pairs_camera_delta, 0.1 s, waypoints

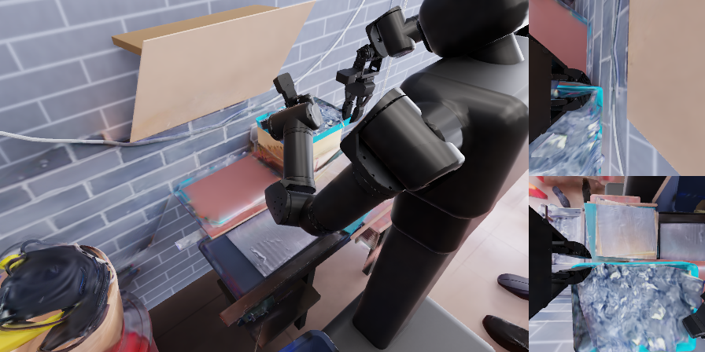R 305 -205 1158, -12 80 59, -63 -52 57, 18. L 7 -182 1122, -52 2 86, 77 -42 48, 18. Camera 815, 0 -74 -68

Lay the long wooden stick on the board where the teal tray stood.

R: position x=-2 y=-1 z=-3 rotation rx=-0.2 ry=+0.0 rz=+0.3 grip=+8 | L: position x=+0 y=+1 z=+0 rotation rx=+0.4 ry=+0.2 rz=+0.3 grip=+8
